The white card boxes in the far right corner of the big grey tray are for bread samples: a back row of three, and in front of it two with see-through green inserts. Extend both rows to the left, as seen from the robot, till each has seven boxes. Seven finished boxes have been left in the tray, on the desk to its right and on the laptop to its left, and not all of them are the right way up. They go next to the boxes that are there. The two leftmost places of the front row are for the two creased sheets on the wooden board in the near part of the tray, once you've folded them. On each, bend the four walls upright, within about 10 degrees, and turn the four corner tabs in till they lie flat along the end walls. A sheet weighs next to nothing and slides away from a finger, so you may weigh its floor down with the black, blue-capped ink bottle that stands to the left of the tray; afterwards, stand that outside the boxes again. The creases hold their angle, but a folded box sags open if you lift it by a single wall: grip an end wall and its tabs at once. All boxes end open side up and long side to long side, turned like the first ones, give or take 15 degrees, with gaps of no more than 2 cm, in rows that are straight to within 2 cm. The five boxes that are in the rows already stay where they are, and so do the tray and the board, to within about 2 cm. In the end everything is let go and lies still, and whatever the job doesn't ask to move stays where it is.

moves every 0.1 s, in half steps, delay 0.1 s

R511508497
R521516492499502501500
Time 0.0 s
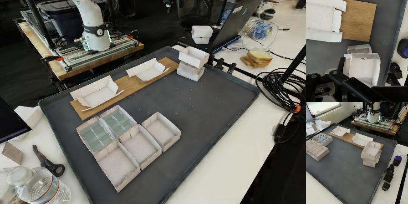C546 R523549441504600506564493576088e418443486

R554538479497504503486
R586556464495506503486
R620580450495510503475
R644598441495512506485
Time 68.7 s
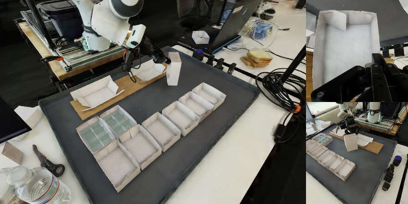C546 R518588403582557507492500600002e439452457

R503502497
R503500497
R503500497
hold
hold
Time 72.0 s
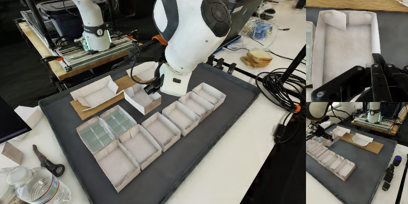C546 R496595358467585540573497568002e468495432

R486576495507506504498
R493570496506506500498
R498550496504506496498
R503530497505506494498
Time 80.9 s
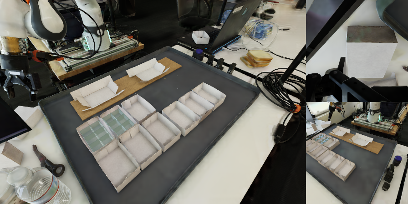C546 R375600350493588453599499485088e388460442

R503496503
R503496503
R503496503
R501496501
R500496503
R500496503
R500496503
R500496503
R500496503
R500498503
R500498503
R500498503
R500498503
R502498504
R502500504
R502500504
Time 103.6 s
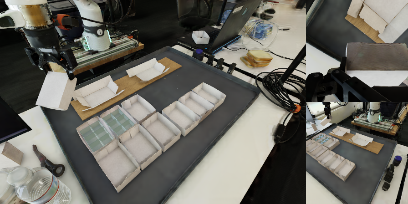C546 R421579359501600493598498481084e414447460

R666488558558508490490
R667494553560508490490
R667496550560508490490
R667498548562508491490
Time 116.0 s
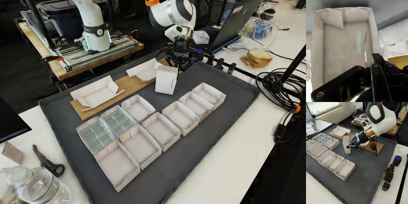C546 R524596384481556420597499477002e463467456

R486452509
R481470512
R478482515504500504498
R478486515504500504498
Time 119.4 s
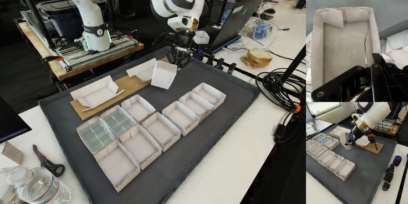C546 R520592382475576440597520486002e455462454

R490496493548480516498
R490502496558476517498
R493504499547480513498
R488510489563474516498
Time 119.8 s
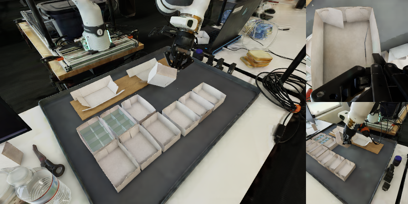C546 R518591379473588461595530503002e451462448

R481514483579470520498
R476516479595464520498
R480518471606460514498
R484520470609460507498
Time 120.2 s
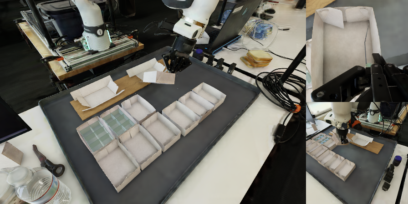C546 R514591377468595493590532529002e449467440

R493524472602464500498
R500528479593468498498
R508544485568478496498
R512560492548486497498
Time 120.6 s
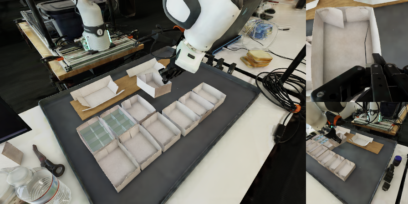C546 R509593373465588532582512557002e450484425

R511574497527494500498
R507576501516498501498
R504564501507498504498
R503550503504498504498
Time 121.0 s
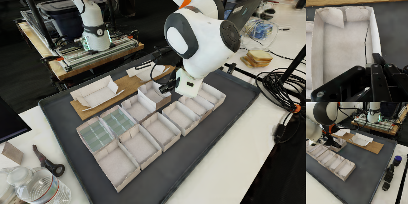C546 R510605371466583544579501561002e453500418

R503526500
R503510497
R501500499497498506498
R499496499497498506498
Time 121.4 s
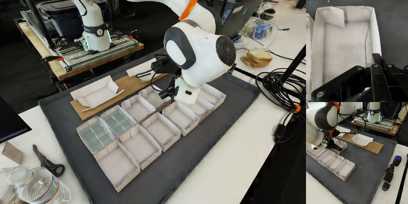C546 R510610372467582546580499560002e454505417

R497498500499498507498
R496498502499498507498
R495498503499498507498
R494498500497498506498
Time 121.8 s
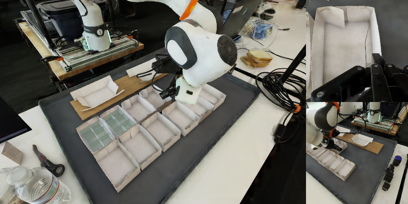C546 R511610371466582545579499561002e455506417

R494498500
R494498497
R494498497
R496498499
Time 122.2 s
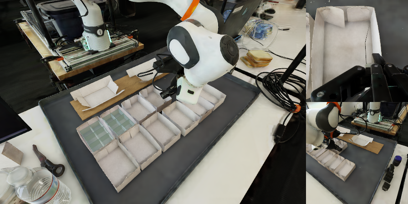C546 R511610372464582544579501562002e456506418

hold
hold
hold
R499498501500502500530
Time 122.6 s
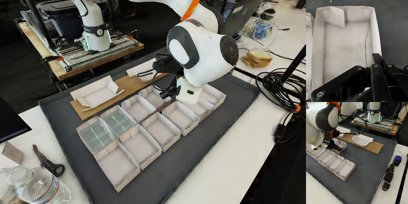C546 R510610371464582544579502562002e456506418

R499498501500500500530
R499498501500500500527
R499498501500500500517
R499498501500500500507
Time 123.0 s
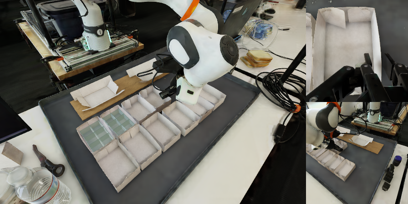C546 R510610371464582544579502561029e456506418

hold
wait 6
R500484503
R500470503
R494446500
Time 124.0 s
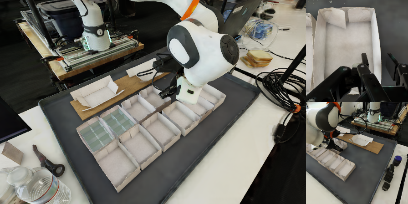C546 R510610371464582544579502561032e456505418

R490426499
R463436488491502495500
R438456479485504492500
R395480465474504487500
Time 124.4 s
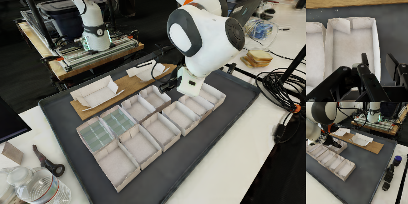C546 R509601369464583542579503561032e453499419

R359496454464506484500
R332502451458506481500
R316500456454506480500
R310502464454504480500
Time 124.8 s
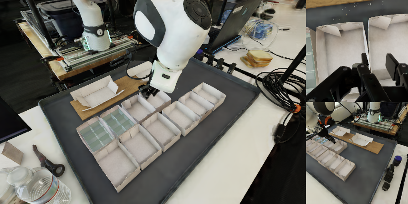C546 R491599358473592527582508557032e440482421

R311504471454502480500
R321500466454500480500
R329492457453500477500
R336488449452500476500
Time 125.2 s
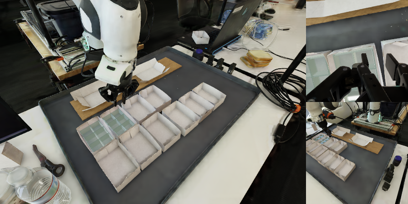C546 R462601350482598506585513550032e425466429

R340486442450502474500e444456544
R341486438450502474500e445474528
R342486434452502476500
R345486431452502476500
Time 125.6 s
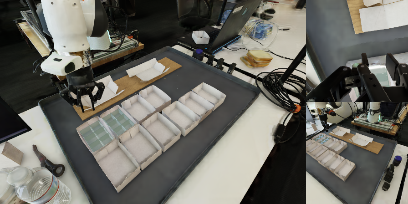C546 R435601341494598483589513544032e414460434

R344488425452502476500
R341492419450502474505
R344498414452502473505
R343504408452502470506
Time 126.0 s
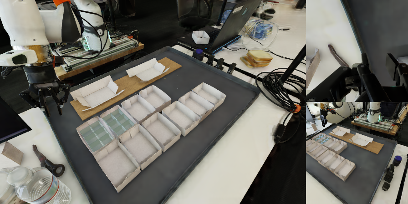C546 R410599333504592461592512538035e400462435

R342504401452502470500
R338502390447502469500
R335500382446502468500
R338500379446504468500
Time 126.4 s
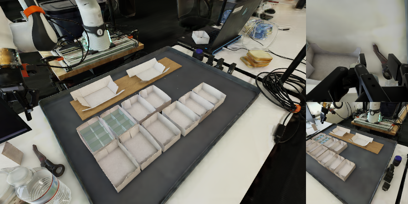C546 R386599326514582444593508535038e372473438

R339498380444506466500
R361500394453506471500
R382502407462506477500
R418502427471506485500
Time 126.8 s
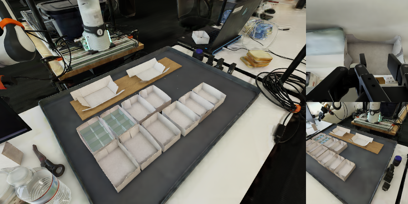C546 R367599318523569431594503534038e346495448

R500500500500500500500
R500500500500500500500
R492506506
R487504502
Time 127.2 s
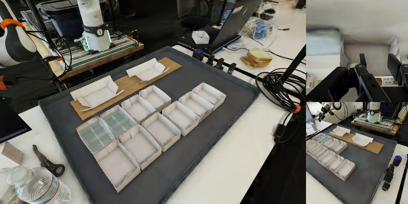C546 R370600318525568432593502536038e345496449

R479500497
R473498494
R473496494
R473496494
R478496491
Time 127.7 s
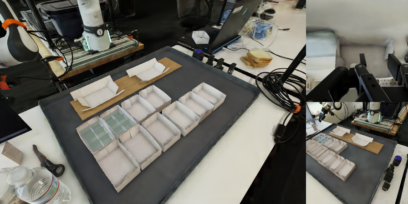C546 R372600319526569432593501536038e345496449

R488494492
R497494492499500501500
R507494493e505498494
R514494491
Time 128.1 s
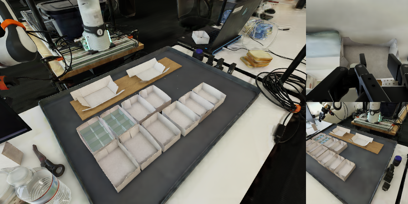C546 R370600318525569432593502536038e345496449

R515494489499498501500
R518492486
R520492486499496501500
R520492486
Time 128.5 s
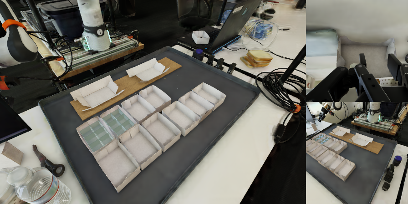C546 R372600318525569432593502537038e345496448

R522492485
R523492486500498500500
R523492486
R518492486
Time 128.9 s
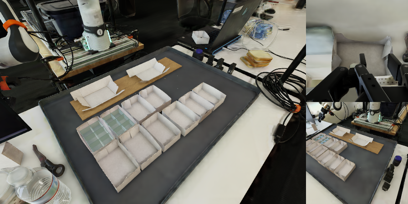C546 R374600318526569432592502538038e346496448

R514492488
R509494490
R505494491
R505494491
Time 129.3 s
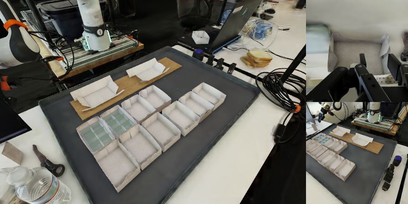C546 R375599317527569432592502539038e346495447

R505494491
R505494491
R501496493
R497500495
R494502497
